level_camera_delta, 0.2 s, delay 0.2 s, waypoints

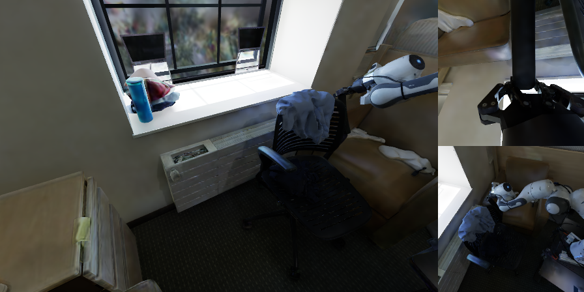R 694 423 945, -18 71 68, -96 1 -26, 53. Camera 488, 1 65 76, 100 -1 0

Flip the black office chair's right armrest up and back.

R498504468495502501461
